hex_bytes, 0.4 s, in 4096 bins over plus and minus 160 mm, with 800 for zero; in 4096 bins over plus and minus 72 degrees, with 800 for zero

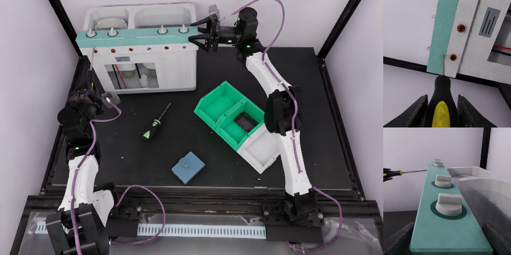R 0 643 715, -100 -3 8, 8 1 100, 57. L -328 667 517, -5 -4 100, 19 98 5, 26. Camera 955, -1 88 47, 100 1 0

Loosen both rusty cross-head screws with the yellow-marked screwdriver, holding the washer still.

8008008008008008006878007F37FE8048027FCD2B
